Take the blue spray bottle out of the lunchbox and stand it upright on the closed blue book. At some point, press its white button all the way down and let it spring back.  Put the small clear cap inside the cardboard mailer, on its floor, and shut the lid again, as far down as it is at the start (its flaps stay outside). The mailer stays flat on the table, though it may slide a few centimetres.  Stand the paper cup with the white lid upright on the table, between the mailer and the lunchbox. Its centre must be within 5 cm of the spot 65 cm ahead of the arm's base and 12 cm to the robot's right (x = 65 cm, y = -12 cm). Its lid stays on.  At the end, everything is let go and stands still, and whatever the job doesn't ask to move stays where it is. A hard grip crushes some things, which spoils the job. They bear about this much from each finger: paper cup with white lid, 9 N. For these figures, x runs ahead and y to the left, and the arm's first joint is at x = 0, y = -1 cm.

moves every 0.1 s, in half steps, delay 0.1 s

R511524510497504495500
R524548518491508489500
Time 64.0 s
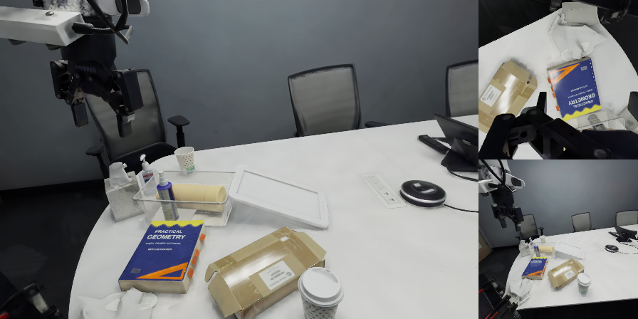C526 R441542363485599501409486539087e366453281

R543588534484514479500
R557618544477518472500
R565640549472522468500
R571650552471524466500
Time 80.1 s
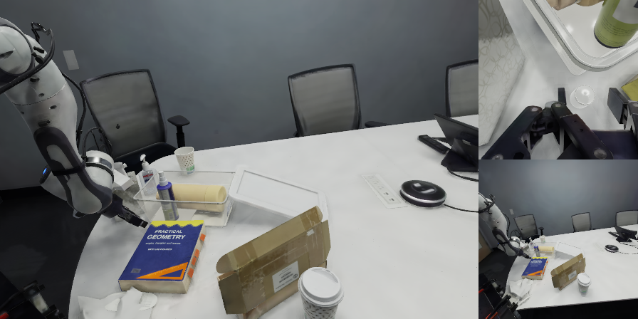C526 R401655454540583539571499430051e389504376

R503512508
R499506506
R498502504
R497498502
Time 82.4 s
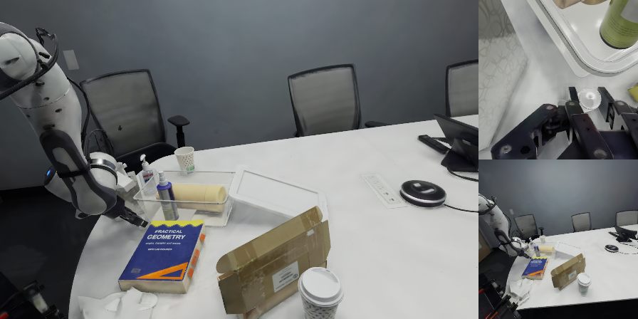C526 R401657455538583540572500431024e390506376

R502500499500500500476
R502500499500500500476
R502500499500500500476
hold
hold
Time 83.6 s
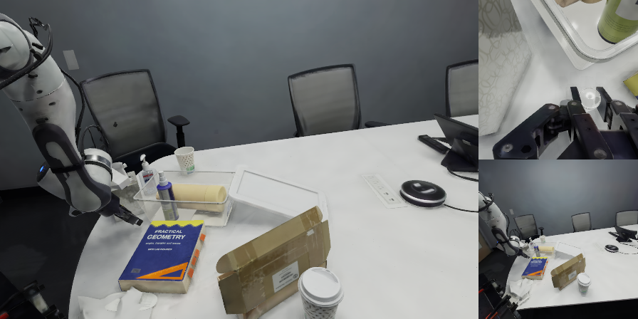C526 R397650452537584540573501431024e389498373

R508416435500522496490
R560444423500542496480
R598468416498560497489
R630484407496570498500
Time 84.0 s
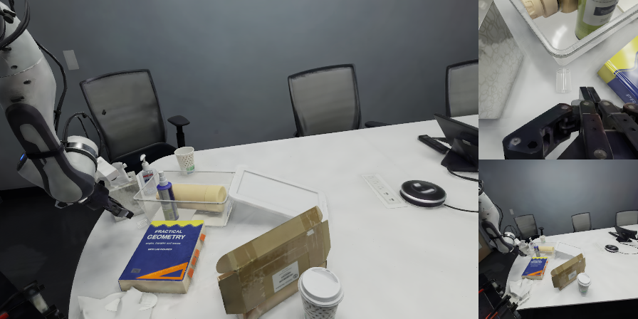C526 R401639443543583535562501421000e388488368

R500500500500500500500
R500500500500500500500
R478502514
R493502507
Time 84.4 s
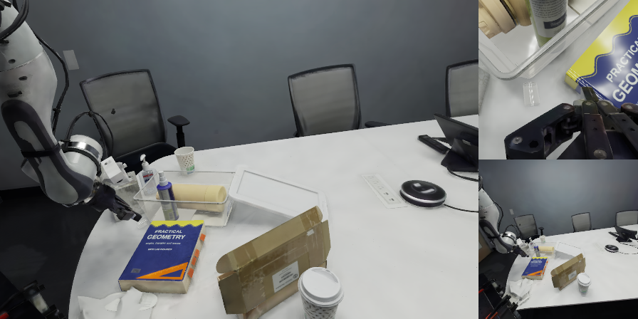C526 R406639439546583531555501417000e389486366

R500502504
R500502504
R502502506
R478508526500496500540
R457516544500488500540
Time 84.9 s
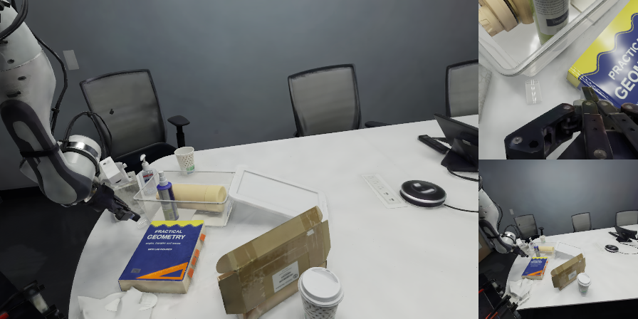C526 R406639439546583532555501417003e388486366

R438528566499480498540
R426540581497474499538
R451564579497478499528
R483584573496486500519
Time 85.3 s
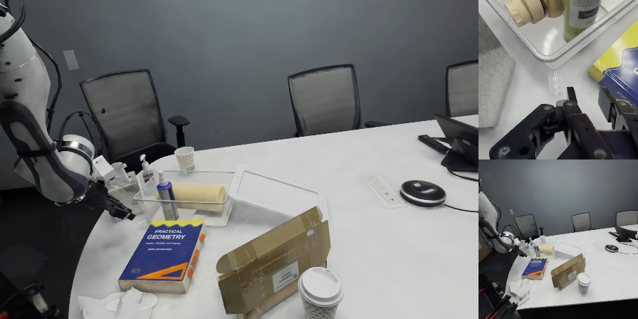C526 R396640446544582537563501422041e385489369

R510590560496492500510
R523590551496494500500
R528582544
R529574541
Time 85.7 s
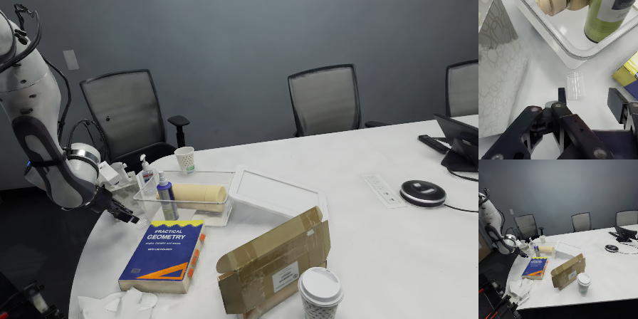C526 R398649452544582536564500423050e386498374

R521562536497494502500
R516554532498494504500
R507542526498494504500
R504534521498494504500
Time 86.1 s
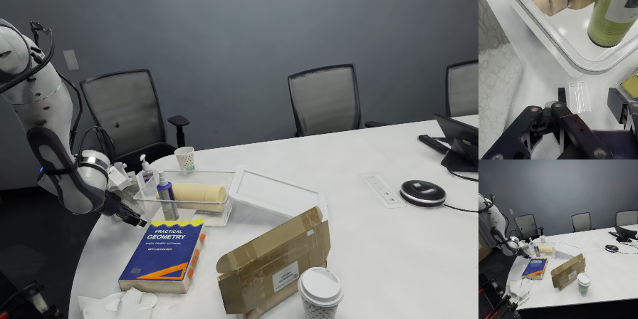C526 R401655455545582536563500423050e387504376

R501526516498494504500
R499522513498494504500
R498522511498494504500
R498522511498494504500
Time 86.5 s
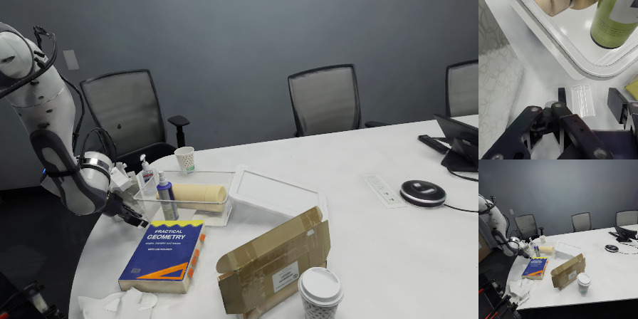C526 R401656456544582536564500423050e388506376

R499520510498494504500
R502516506
R502508503
hold
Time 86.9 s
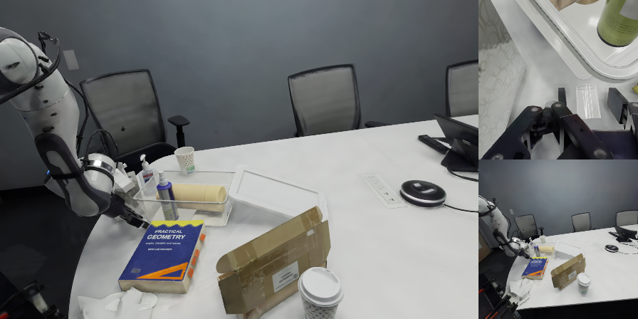C526 R402658457542583536565500424050e388508377

hold
R497496499
R497496499
R497496499
R499496498
R499496498
R499496498
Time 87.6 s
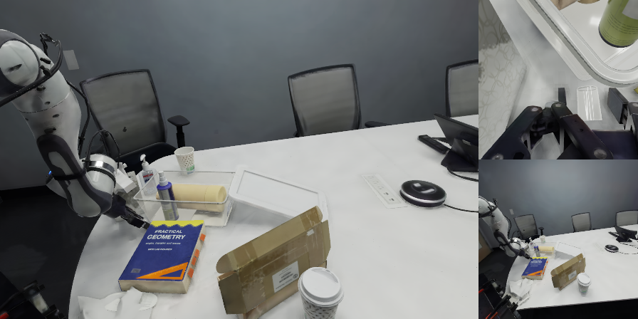C526 R402659457542583537566500425050e388508377

R499496498
R499496498
R499496498
R499496498
R499496498
R499496498
R499496498
R499496498
R499496498
R501496497
R501498497
R500498496
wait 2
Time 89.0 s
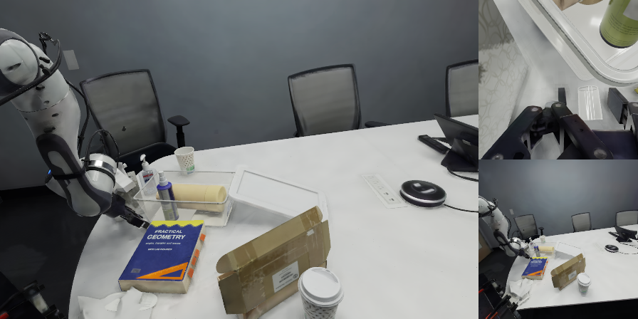C526 R401658457542583537566500425050e388508377

hold
hold
hold
hold
R500500500499500498486
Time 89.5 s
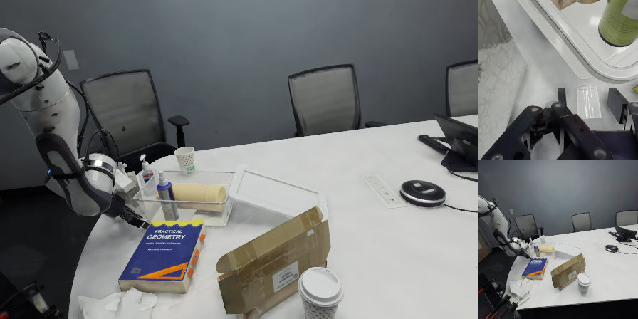C526 R401658457542583537566500425050e388508377

R499498498499500498486
R499498498499500498460
R499498498499500498462
R502498499501502497464
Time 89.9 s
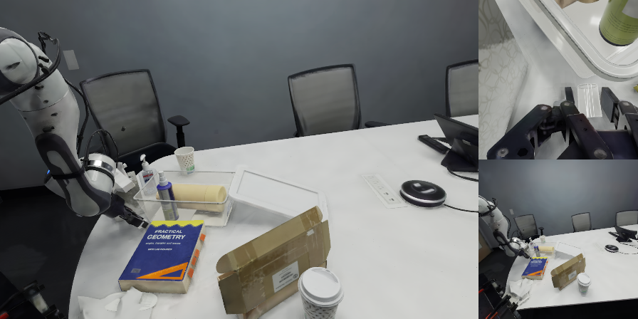C526 R401658457541583537566500425027e388507377

R502498499501502497473
R503500498499502498476
R502500499500502500476
R502500499500502500476
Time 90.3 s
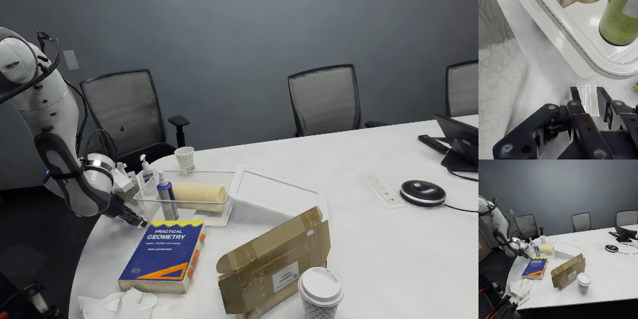C526 R401658457542583537566500425024e388507377

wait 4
R488476489
R474452478
R460422464
R453400452
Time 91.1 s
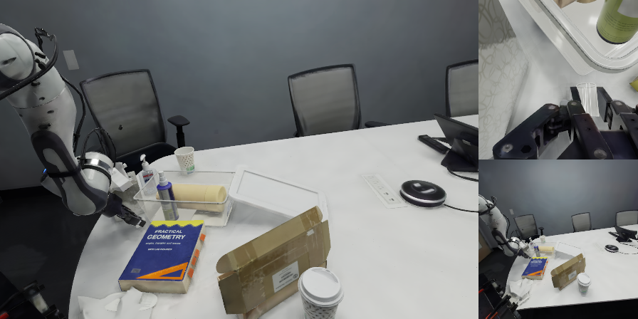C526 R398654455542583536565500424024e387502375

R478402443499508498490
R504414436499518498490
R558438423499536498490
R597460414500552500490
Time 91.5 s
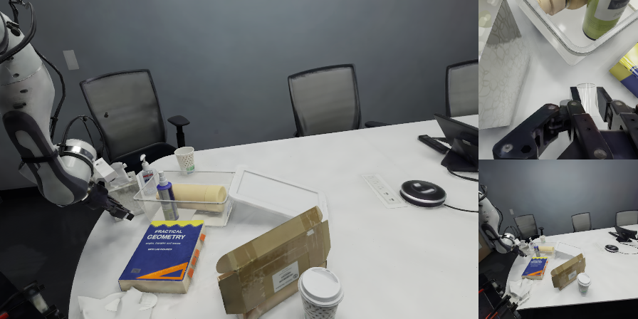C526 R397641447545583533559500419024e385491370

R630474407500564500490
R647482406501568502490
R650482409501570502490
R645482412501570502490
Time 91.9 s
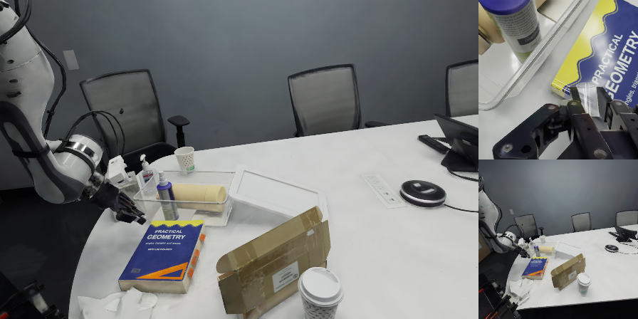C526 R417638432555582515528499404024e389485365

R643482416504570502490
R640484418504570502490
R641488419504570502490
R642490421503570501490
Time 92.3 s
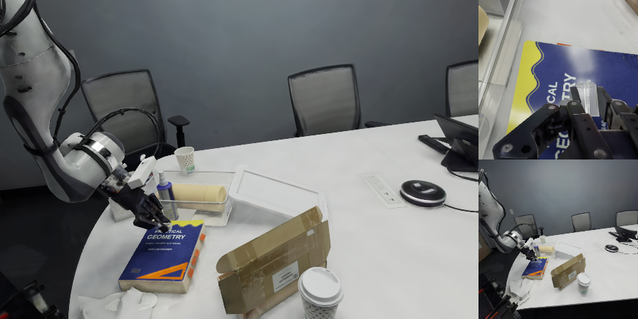C526 R440636417556583493490499401024e397484361

R644494425503570501490
R646496431503568501490
R649500436503568501490
R653506438503566501490
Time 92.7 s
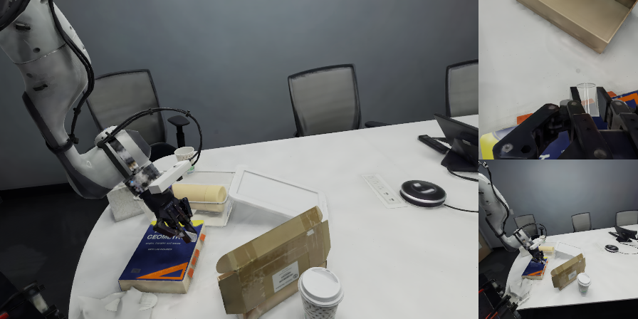C526 R460634401550582472452499413024e405484357

R651514444503564501490
R651522446503562501490
R637526458503554501490
R623528469503546501490
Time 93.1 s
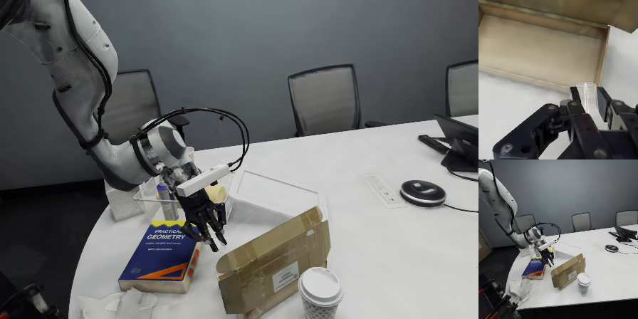C526 R480632388537582457423500436024e414487354

R597528485501532502490
R576526496501522502490
R554524510501510502490
R538520518
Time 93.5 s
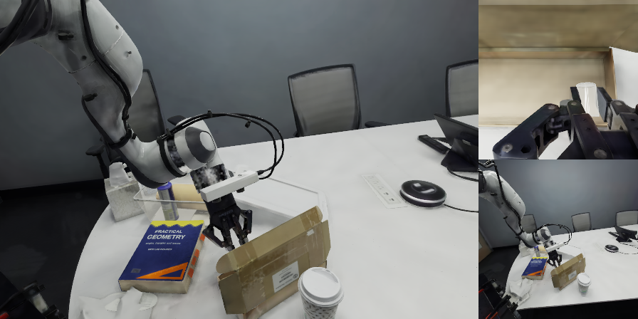C526 R490634382529582451414500450024e419491352

R527518520
R525516520
R525516520
R525514520
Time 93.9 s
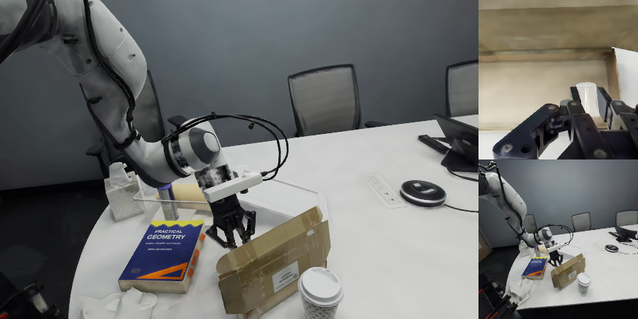C526 R491634383528583451413500450024e420493353

R522514517
R518510513
R513504506
R508500502
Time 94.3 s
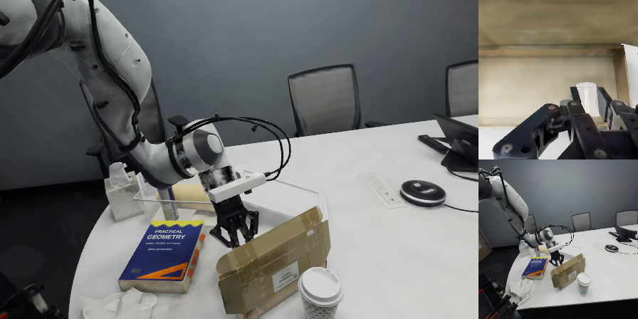C526 R494636385528583452414500449024e421495354

R503496501
R499496498
R496496498
R496496498
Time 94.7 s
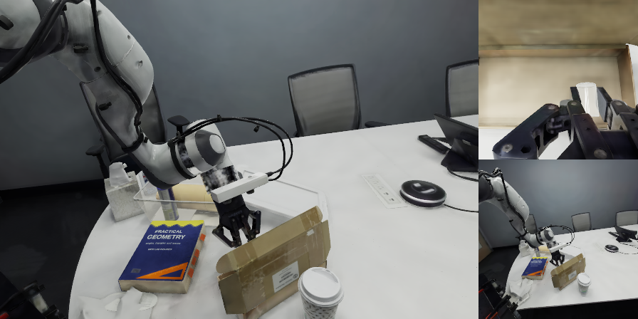C526 R494636385528583452414500449024e422496354

R496496498
R496496498
R496496498
R496496498
R496496498
R496498498
R496498498
R496498498
R496496498
R496496498
R497496499
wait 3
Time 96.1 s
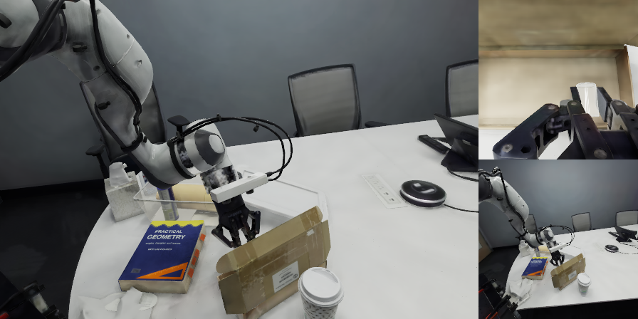C526 R494636385528583452414500449024e422496354

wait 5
R506530494
R511560488
R518590484
R525616484
